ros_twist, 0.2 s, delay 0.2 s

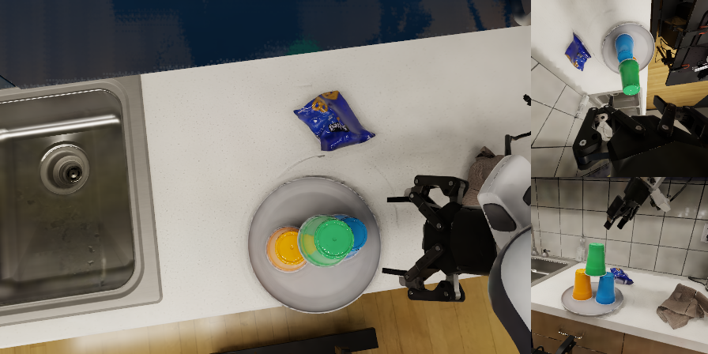R 447 -143 308, 16 53 -83, -97 25 -3, 87. Camera 441 23 907, 18 -3 -98, -14 -99 0

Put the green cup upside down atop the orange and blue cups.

twist: {linear: {x: 0.000, y: -0.002, z: -0.002}, angular: {x: 0.00, y: 0.00, z: 0.00}}
gripper: {position: 0.087}
